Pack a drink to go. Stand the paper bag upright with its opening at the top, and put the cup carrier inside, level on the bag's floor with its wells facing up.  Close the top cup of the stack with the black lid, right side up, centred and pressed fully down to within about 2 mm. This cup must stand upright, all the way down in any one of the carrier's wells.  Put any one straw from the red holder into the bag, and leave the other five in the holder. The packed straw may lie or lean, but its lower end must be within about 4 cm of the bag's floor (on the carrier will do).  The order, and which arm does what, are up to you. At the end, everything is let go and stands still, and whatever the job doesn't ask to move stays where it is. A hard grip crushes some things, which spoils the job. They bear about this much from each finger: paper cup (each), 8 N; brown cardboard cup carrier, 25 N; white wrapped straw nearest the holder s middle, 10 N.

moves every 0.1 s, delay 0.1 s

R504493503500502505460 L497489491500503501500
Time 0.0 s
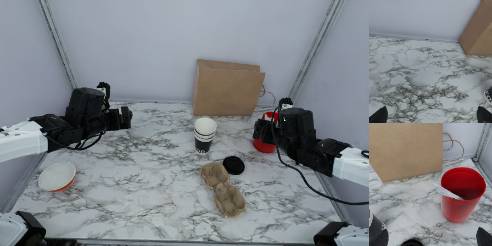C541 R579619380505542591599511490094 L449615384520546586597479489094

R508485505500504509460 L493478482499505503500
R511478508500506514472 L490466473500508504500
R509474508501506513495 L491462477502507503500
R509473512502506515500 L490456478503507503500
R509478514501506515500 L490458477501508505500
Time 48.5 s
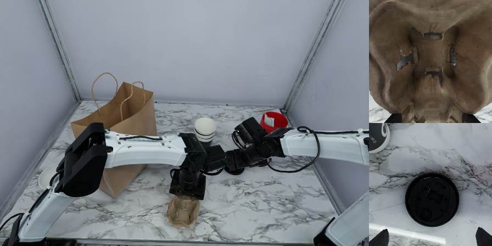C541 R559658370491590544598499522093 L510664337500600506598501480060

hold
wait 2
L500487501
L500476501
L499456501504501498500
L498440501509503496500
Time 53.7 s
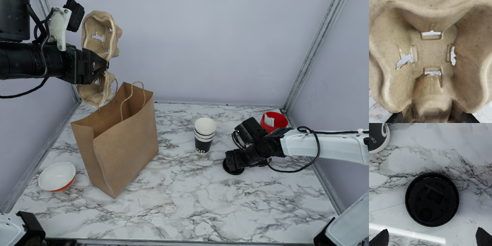C541 R559658370491590544598499522093 L453557361545537581588500452059

L500502499
hold
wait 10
L499516500
L499530501
L499540501499500500500
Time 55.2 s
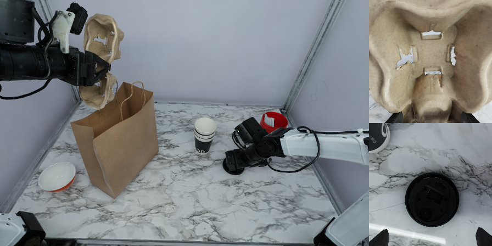C541 R559658370491590544598499522093 L453564361544541580588501452059

L500532502
L503521503502501497500
L504518504501502497500
L505518505499503498500
L505522505498503499500
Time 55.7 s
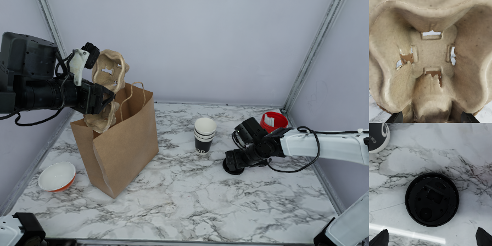C541 R559658370491590544598499522093 L453580361542547577587501451059

L505519506495503501500
L506515506494504502500
L507510508491504504500
L508512509488504506500
L508508508487504507500
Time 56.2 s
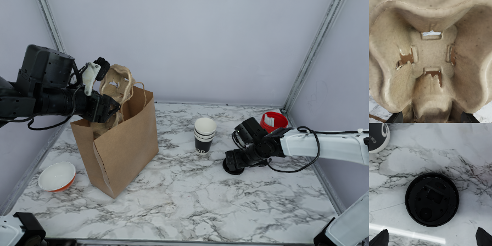C541 R559658370491590544598499522093 L455589364541558570586501449059

L506506506486504507500
L504506505486504507500
L503507504485503508500
L503510503485503508500
L502511501484503508500
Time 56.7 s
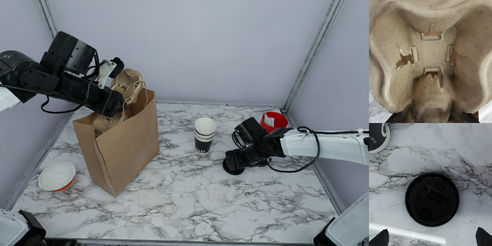C541 R559658370491590544598499522093 L458592368536572559585501447059

L501513501484502508500
L500512500485501508500
L499512500486501507500
L498512499487501507500
L497512499488500506500
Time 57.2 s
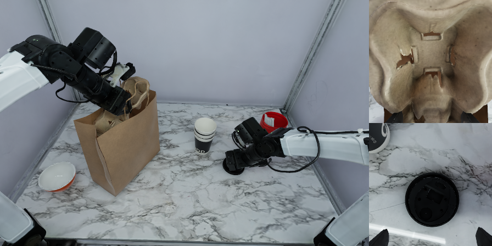C541 R559658370491590544598499522093 L459598370528585545584501446059

L497512499489499506500
L497512499489497505500
L496512500489496505500
L496508499492497503500
L496507499492496502500
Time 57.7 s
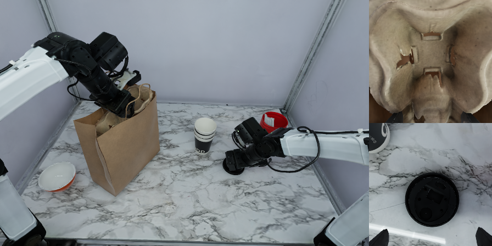C541 R559658370491590544598499522093 L460603371521591535585501447059

L495505498493496502500
L496506499492495502500
L496508499491495503500
L495509499491495503500
L495508499491495503500
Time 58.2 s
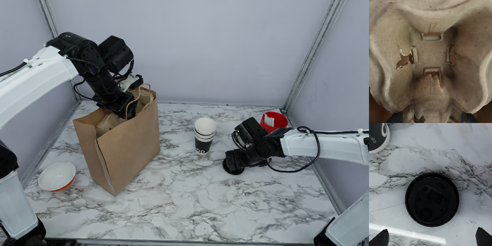C541 R559658370491590544598499522093 L460606371516594530586501449059

L495505499493496502500
L495501498495496501500
L495499498496497500500
L496498498497497500500
L496498498497497500500
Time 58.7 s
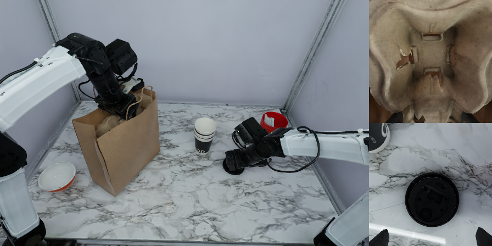C541 R559658370491590544598499522093 L459608371514596526587501450059

L497498499498498500500
L497499499
L498499499
hold
hold
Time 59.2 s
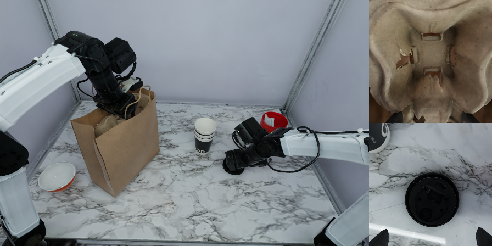C541 R559658370491590544598499522093 L458607371513596525588501452059

hold
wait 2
L500515501497500501500
L500529503495500502500
L498543503494500503500
L498551504495500502500
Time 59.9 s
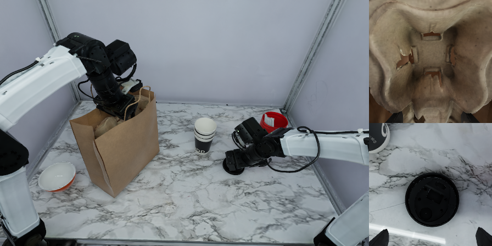C541 R559658370491590544598499522093 L458613371511597520588500452059

L499550504497501501500
L500545505500501500500
L500539506501501499500
L500537506501501499500
L499537506500501500500
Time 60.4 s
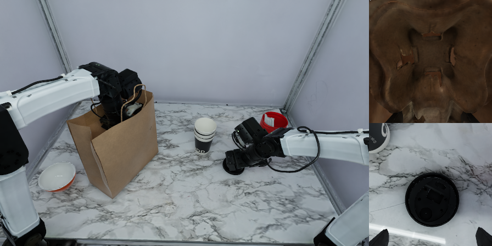C541 R559658370491590544598499522093 L456633370506599511589500454059

L499540506499502500500
L499543505498502501500
L499545504498502501500
L499536503498503501500
L499529503
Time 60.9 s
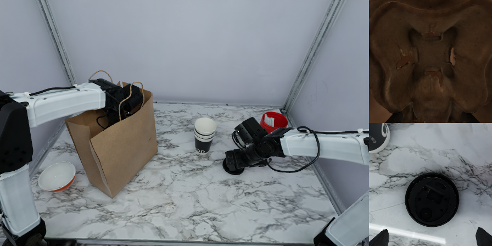C541 R559658370491590544598499522093 L455646371504600508589500454059

L499524503500503501500
L498525501
L498522499
L498520499
L498518499499502501500
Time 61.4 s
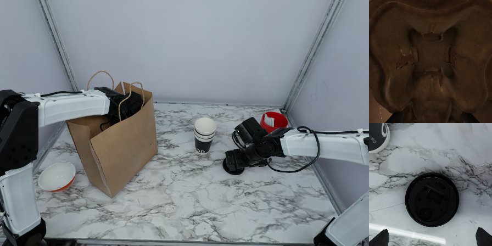C541 R559658370491590544598499522093 L455652372504600507589500454059

L498518498
L497519497
L496519497498502501500
L496518497498502501500
L497515497
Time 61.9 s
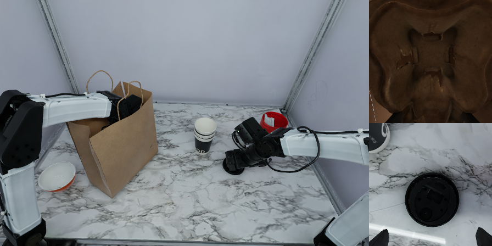C541 R559658370491590544598499522093 L455655373504600507589500454059

L497512496
L498509496
L497508496
L497508496
L497509496
L498507496
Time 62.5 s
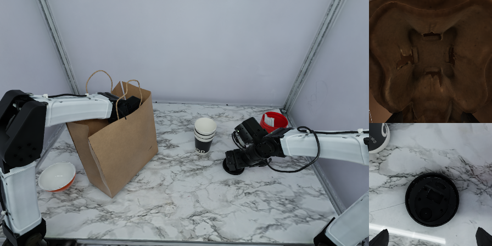C541 R559658370491590544598499522093 L454657372504600506589500453059

L498505497
L500502499
hold
hold
hold
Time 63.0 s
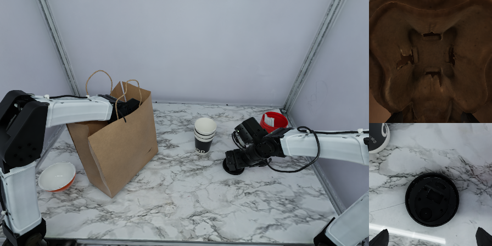C541 R559658370491590544598499522093 L454659372503600506588500452059

L500500500500500500514
L500500500500500500513
L500500500500500500509
hold
hold
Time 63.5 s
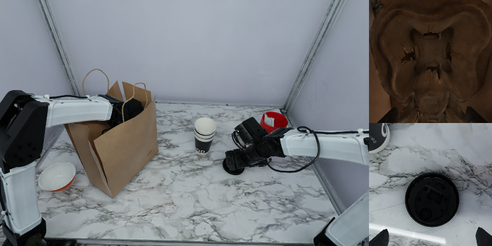C541 R559658370491590544598499522093 L454659372503600506588500452071

hold
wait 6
L500500500500500500473
L500500500500500500473
L500500500500500500483
hold
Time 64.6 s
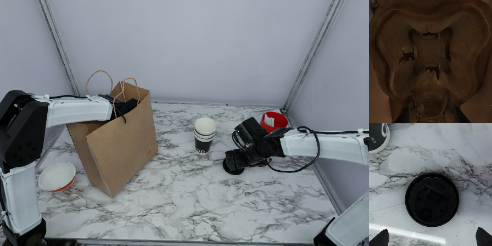C541 R559658370491590544598499522093 L454659372503600506588500452045

hold
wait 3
L500489500
L500479500
L502463500502496500461
L505449503504492498461
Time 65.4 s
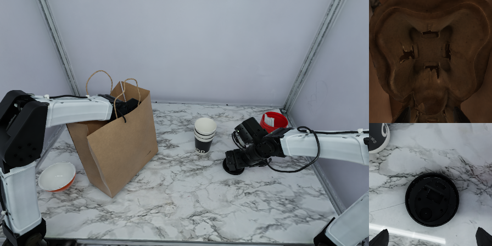C541 R559658370491590544598499522093 L454657372503600505588500452029

L507438503506488497477
L507431501507485497500
L505427500509486497500
L503425500510487497500
L501427499511491497500
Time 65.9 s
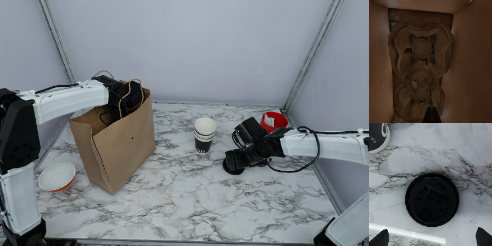C541 R559658370491590544598499522093 L457638376506599512594499465002

L500428498511493498500
L497429497511495498500
L496428495511497498500
L493430492510498499500
L491431488510499499500
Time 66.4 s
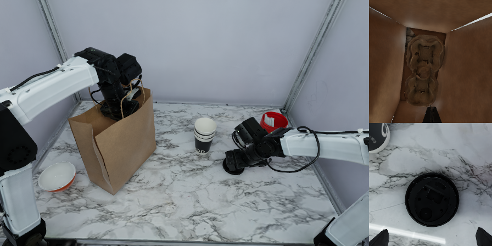C541 R559658370491590544598499522093 L457616378509597523595498470002

L490435483511501499500
L489441479511504499500
L488444474513507499500
L488438471516509497500
L489447476515508497500
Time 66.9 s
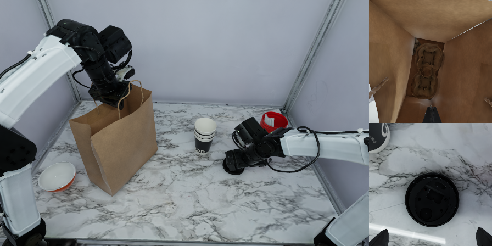C541 R559658370491590544598499522093 L455598373513594532594498466002

L492459483512505497500
L495476490508503499500
L498486495505502500500
L499488497505501500500
L499488497505501500500
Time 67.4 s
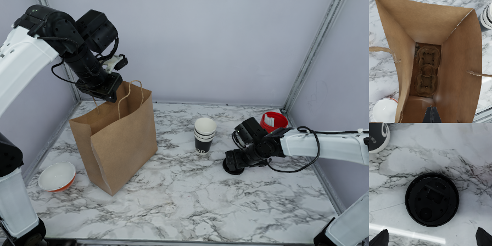C541 R559658370491590544598499522093 L454591370517591538593498462002

L499488497505501500500
L498488497504500499500
L498490498503500499500
L498494498
L499498499
